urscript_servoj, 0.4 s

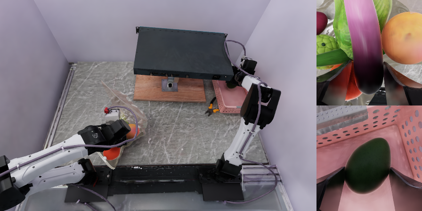R joints -20 125 90 -8 -1 -1, 532 -489 59, 71 -22 -67, -30 -95 0, 68. L joints -55 56 39 -51 -27 -54, 155 174 95, 57 -1 -82, 7 -100 6, 51. Camera -122 8 855, 52 -3 -86, -2 -100 2
servoj([-0.3424, 2.1784, 1.5721, -0.1354, -0.0254, -0.0196]) # right
rq_move(60) # right
servoj([-0.9573, 0.9860, 0.6768, -0.8864, -0.4788, -0.9492]) # left
rq_move(108) # left

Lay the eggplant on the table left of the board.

servoj([-0.3433, 2.1879, 1.5476, -0.0856, -0.0264, -0.0199]) # right
rq_move(13) # right
servoj([-0.9565, 0.9935, 0.6748, -0.8397, -0.4863, -0.9319]) # left
